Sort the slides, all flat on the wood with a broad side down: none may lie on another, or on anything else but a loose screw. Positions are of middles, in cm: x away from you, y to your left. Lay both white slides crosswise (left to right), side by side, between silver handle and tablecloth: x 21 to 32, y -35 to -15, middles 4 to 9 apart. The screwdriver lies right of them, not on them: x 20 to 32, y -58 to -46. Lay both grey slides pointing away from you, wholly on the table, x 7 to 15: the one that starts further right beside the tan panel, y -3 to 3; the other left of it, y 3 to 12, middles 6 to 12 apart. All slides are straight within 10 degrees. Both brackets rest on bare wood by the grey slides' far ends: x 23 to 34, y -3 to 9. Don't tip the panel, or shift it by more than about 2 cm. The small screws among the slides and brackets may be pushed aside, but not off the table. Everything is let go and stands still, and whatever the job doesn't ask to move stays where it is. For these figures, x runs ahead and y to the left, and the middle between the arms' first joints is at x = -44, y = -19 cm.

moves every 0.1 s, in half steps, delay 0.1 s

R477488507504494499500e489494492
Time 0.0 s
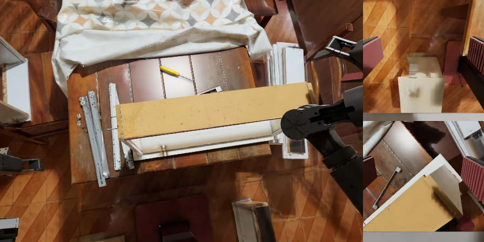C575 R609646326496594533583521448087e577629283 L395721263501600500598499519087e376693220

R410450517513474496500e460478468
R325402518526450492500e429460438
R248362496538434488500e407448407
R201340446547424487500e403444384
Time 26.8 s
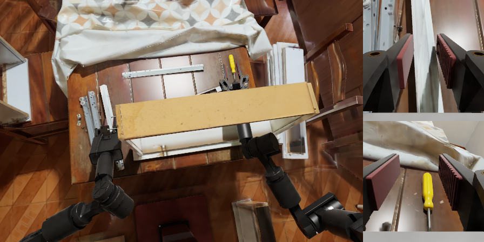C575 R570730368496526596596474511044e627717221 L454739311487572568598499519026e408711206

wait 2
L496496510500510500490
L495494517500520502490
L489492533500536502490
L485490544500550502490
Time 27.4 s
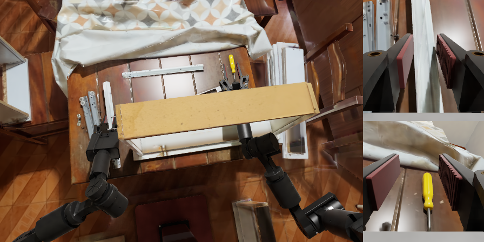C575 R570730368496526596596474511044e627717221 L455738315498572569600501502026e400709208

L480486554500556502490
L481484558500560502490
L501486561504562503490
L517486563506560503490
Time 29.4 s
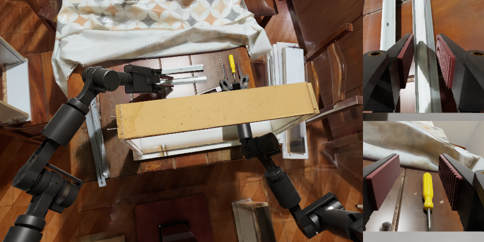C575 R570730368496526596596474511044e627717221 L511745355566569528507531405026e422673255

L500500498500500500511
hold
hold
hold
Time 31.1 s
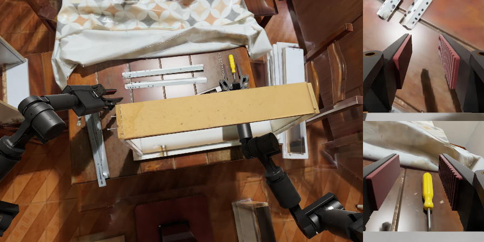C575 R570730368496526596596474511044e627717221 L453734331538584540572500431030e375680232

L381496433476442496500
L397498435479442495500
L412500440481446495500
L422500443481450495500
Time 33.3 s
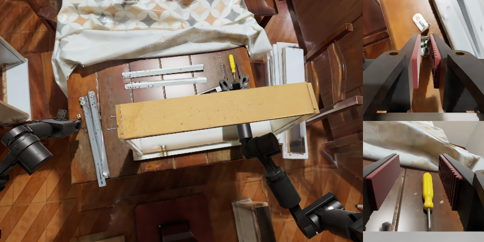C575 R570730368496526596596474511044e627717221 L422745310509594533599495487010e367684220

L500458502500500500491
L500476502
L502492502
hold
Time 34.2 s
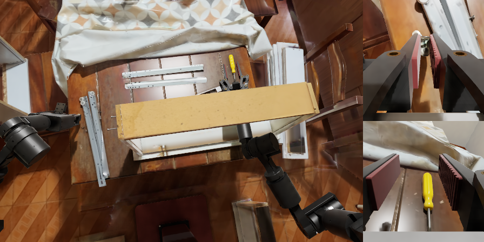C575 R570730368496526596596474511044e627717221 L424740318509594533599495488010e372681228

L553498605
L559496616504502503491
L559496618
L557498614504502503491
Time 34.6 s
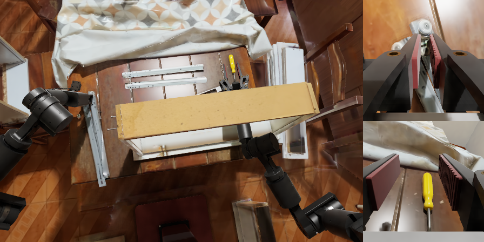C575 R570730368496526596596474511044e627717221 L435740340507593535599498486010e387677242

L553500605
L550502597502502502491
L544508584
L540510571502502500491
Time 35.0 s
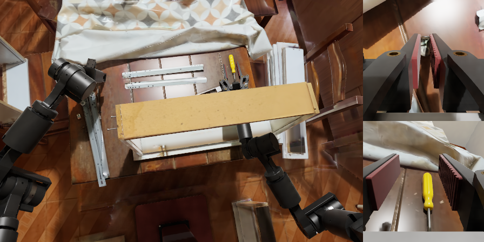C575 R570730368496526596596474511044e627717221 L443742360506593536599500485010e404670254

L524522540
L512532516
L504524503
L500514500
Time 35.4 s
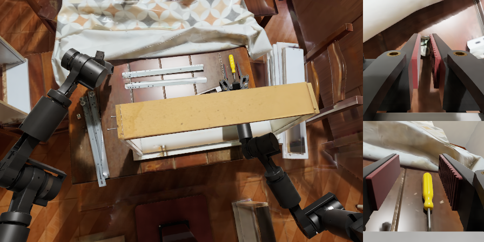C575 R570730368496526596596474511044e627717221 L447745366506593537599499484010e413667257

L500504500502500500514
L502500500500500500511
L500500500500500500510
hold
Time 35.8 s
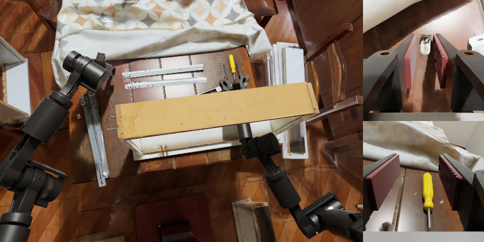C575 R570730368496526596596474511044e627717221 L447747365506593537599499484019e413668257

hold
hold
hold
L499478496
L497458493
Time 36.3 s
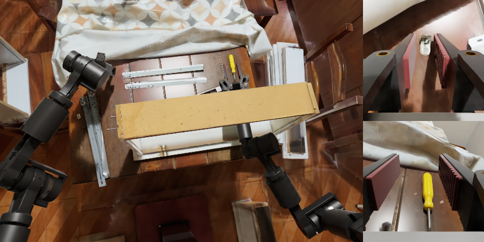C575 R570730368496526596596474511044e627717221 L447745365506593537599500484019e411669256

L476456456501482496500
L458464417501464492500
L438482387499458496505
L434488378498454498505
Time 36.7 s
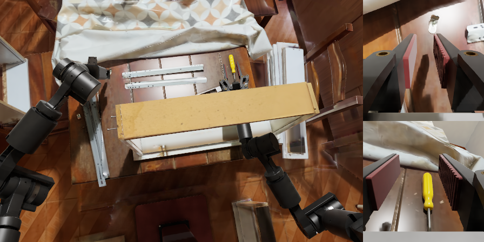C575 R570730368496526596596474511044e627717221 L441737351502592538600495507020e400674250

L434494375498454500505
L436496375498454502500
L443500384497458504500
L449500395497462506500
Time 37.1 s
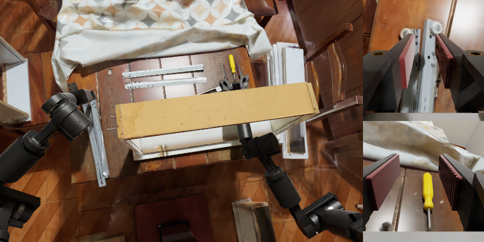C575 R570730368496526596596474511044e627717221 L428735326489593535591495542023e390683240

L465508426499474506500
L479516452499484508500
L490514476497492506500
L497506493
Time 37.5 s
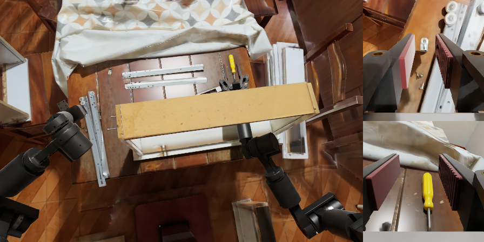C575 R570730368496526596596474511044e627717221 L422737315480593532584500554023e389687236

hold
hold
hold
L502518500500508500500
L502536500500514500500
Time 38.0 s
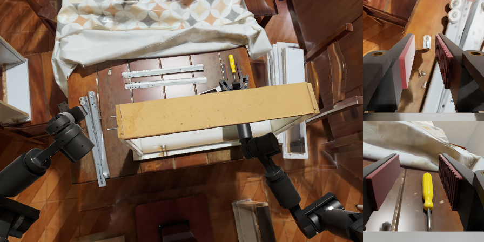C575 R570730368496526596596474511044e627717221 L422738315481593532585500552023e389688235

L498542498500510500500
L498540498
L498526500
L498512500
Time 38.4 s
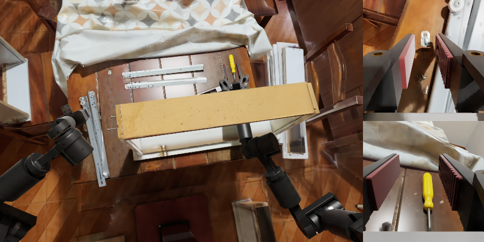C575 R570730368496526596596474511044e627717221 L422745316482592534587499549023e387690232

L502504500500500500477
L504504501500500500477
L502488498500500500487
L500470498500500500491
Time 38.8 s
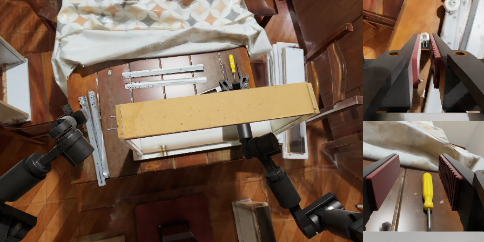C575 R570730368496526596596474511044e627717221 L422745316482592534587499549010e387690232

L498462500500500500491
L500460502500500500491
L500476502
L502492502
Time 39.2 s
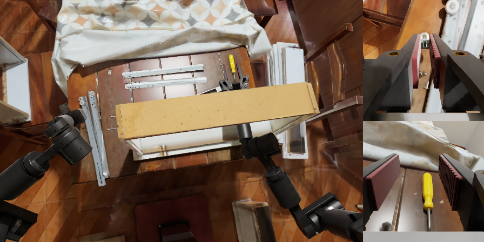C575 R570730368496526596596474511044e627717221 L422739315482593533587500549010e387689234

hold
hold
L505500517500508500491
L511500536500516500491
L520500568500526500491
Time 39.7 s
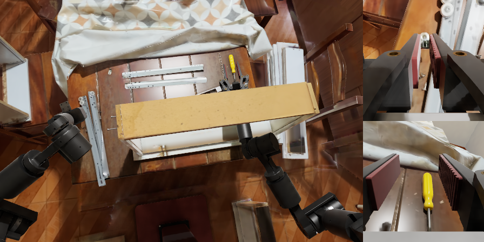C575 R570730368496526596596474511044e627717221 L423739318484593534590500543010e388687236

L527500589500534500491
L534498608500542498491
L536498621500546498491
L535500617502542498491
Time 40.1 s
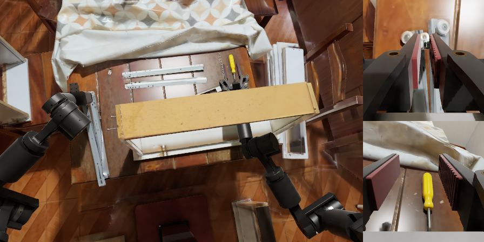C575 R570730368496526596596474511044e627717221 L430740339495593537599501512010e392680243

L534502610502538498491
L530510592500532498491
L524512579500526498491
L516524543500514500491
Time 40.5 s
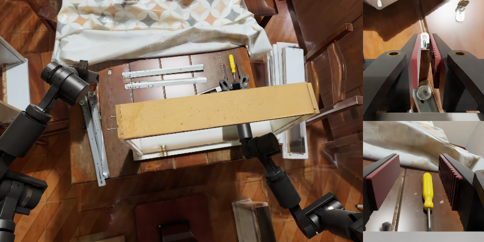C575 R570730368496526596596474511044e627717221 L435742359505593537599500486010e399673251

L508532515
L504524503
L500514500
L500506500500502500514
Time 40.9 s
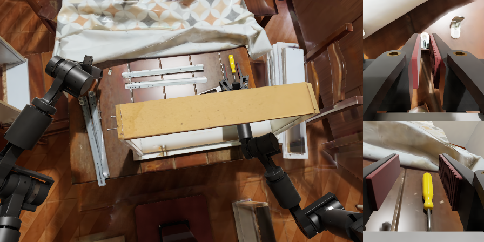C575 R570730368496526596596474511044e627717221 L437745362506592538599500485010e403672253

L500502498500502500511
L498502498498500500510
hold
hold
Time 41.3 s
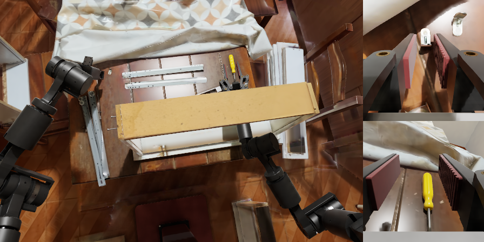C575 R570730368496526596596474511044e627717221 L436747361506593537599500484019e403672253

hold
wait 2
L501478496
L501454494500498500500
L498452449490478498506
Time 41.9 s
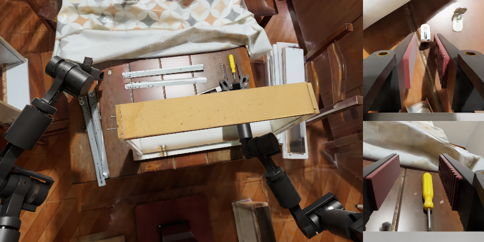C575 R570730368496526596596474511044e627717221 L437743360506593536599500484019e402672253

L497460402480462499506
L498476380478460501507
L497488376476456500505
L496506410482470499500
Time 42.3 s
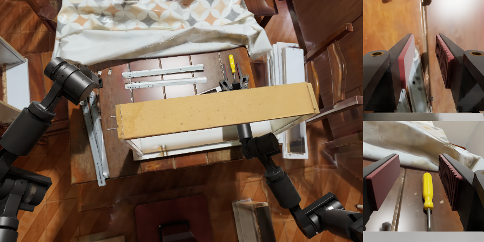C575 R570730368496526596596474511044e627717221 L436736338497597522598499517026e401673252

L500516447490484500500
L500512476496492501500
L501504492
hold
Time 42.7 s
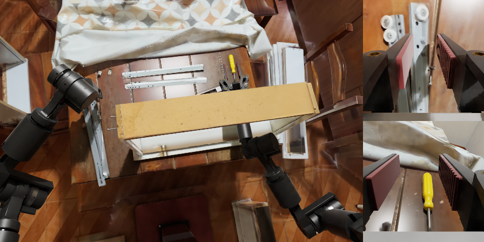C575 R570730368496526596596474511044e627717221 L436738331496598518597500524027e401675250

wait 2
L500520498
L500538498
L500542498
L500540498
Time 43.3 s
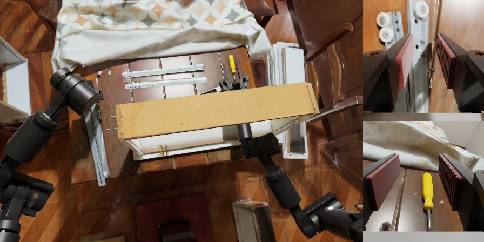C575 R570730368496526596596474511044e627717221 L436744331496598518597500524027e401677249

L500526498
L498512498
L498504500500500500474
L496502499500500500474
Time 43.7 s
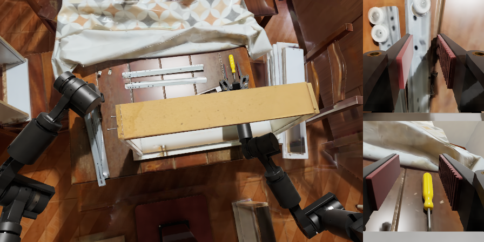C575 R570730368496526596596474511044e627717221 L436747330496598517597500524017e401679248

L498484500500498498484
L498468500500500500484
L500460502500500500484
L502458502
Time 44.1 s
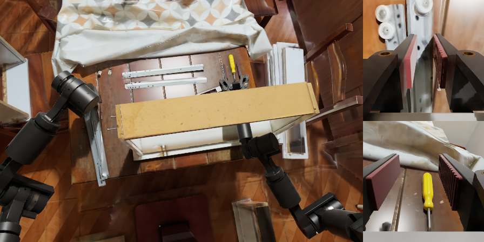C575 R570730368496526596596474511044e627717221 L435744330495598517597501525017e400678249

L500474502
L500492502
hold
hold
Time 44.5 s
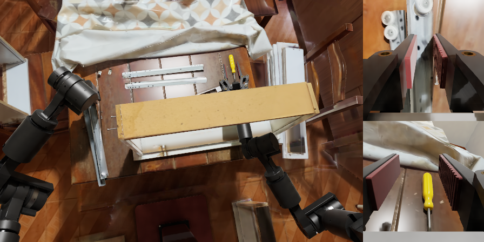C575 R570730368496526596596474511044e627717221 L435740330495598517597500525017e402676250

hold
L512500512500502500490
L527500522500504500490
L552500542500508500490
L570502557500512500490
L572510558500510500490
